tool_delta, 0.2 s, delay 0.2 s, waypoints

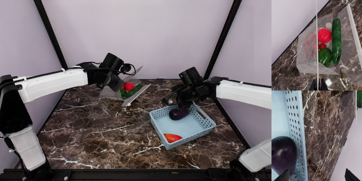R 209 494 512, -25 79 56, -28 -61 74, 78. L -102 421 571, 14 66 74, 71 45 -54, 1. Camera 658, -1 64 77, 100 1 0

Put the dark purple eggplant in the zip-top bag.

R465457497500493503512 L500500500499501500499
